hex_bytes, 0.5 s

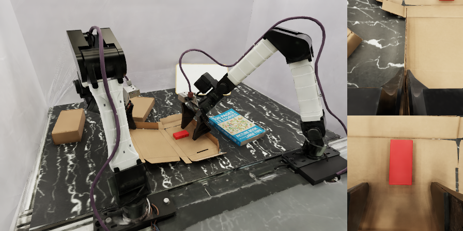R 58 485 707, -73 57 -38, -46 1 89, 87. L -153 444 684, 73 55 40, 47 1 -88, 1. Camera 506, 0 51 86, 100 0 0

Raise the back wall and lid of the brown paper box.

80C80F7FE80080080000684680C82F8007A87F4FFF
